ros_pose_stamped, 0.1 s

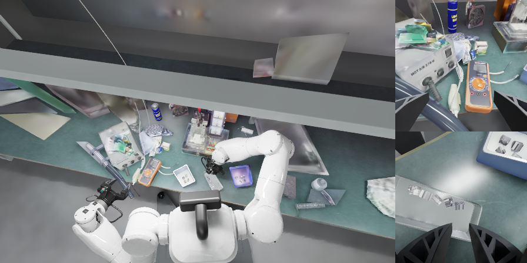R 336 -79 76, -10 24 -97, 72 69 10, 21. L 258 421 212, 76 -29 -58, -35 -94 1, 90. Camera -42 0 1273, 49 -1 -87, -6 -100 -2
right_pose: {position: {x: 0.3358, y: -0.0795, z: 0.0757}, orientation: {x: -0.384, y: -0.914, z: -0.094, w: 0.092}}
right_gripper: {position: 0.0209}
left_pose: {position: {x: 0.2579, y: 0.4209, z: 0.2121}, orientation: {x: 0.876, y: -0.155, z: 0.449, w: 0.084}}
left_gripper: {position: 0.0898}

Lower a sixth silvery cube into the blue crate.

right_pose: {position: {x: 0.3328, y: -0.0759, z: 0.0669}, orientation: {x: -0.385, y: -0.914, z: -0.094, w: 0.092}}
right_gripper: {position: 0.0206}
